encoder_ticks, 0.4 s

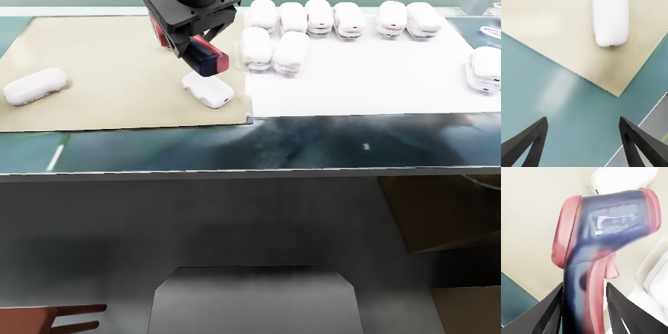R joints -95 6 89 -102 -94 -55 67, 541 106 87, 32 27 -91, 65 -76 0, 43. L joints 118 -76 -116 65 104 -67 -85, 501 522 107, 14 -21 -97, -83 -56 0, 73. Torso joints 200. Base. Camera 219 23 279, 50 -2 -86, -1 -100 1
969,2115,3057,889,981,1420,2808,43,3386,1187,726,2791,3231,1281,1086,73,200,0,0,2048

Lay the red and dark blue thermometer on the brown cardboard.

977,2025,3052,1000,989,1475,2815,0,3386,1187,726,2791,3231,1281,1086,74,200,0,0,2048
